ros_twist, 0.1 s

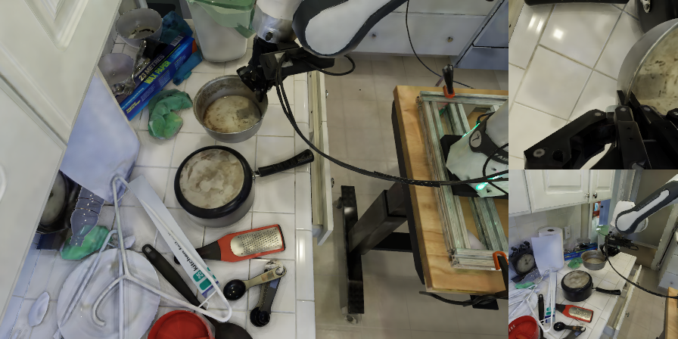R 546 -53 177, 13 9 -99, 87 47 16, 4. Camera 526 433 755, 3 -46 -89, -100 -7 0

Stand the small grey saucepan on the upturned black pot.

twist: {linear: {x: 0.066, y: 0.171, z: 0.002}, angular: {x: -0.02, y: 0.04, z: 0.43}}
gripper: {position: 0.000}
